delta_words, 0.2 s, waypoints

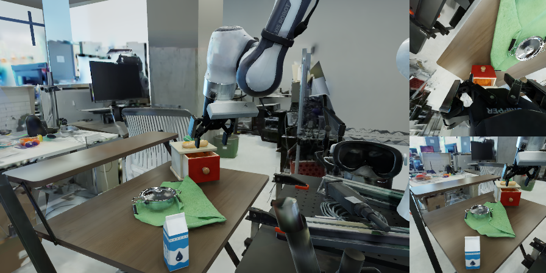R 19 200 800, -11 94 32, -93 2 -37, 88. Camera 356, 0 21 98, 100 0 0

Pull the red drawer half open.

R right 4 up 4 near 4 cw 2 tipleft 1 open 1
